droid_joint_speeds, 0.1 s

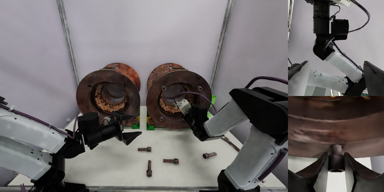R joints 16 84 24 48 20 -37, 390 -280 118, 98 -8 -19, 6 -76 65, 21. L joints -53 58 8 49 -3 -106, 181 27 197, 65 -76 -2, 21 15 97, 73. Camera -238 -42 500, 93 8 -37, 9 -100 0

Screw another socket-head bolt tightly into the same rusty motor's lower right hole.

[-0.40, -0.13, 0.07, -0.17, -0.64, 1.11, 1.00, 0.00, 0.00, 0.00, 0.00, 0.00, 0.00, 0.16]
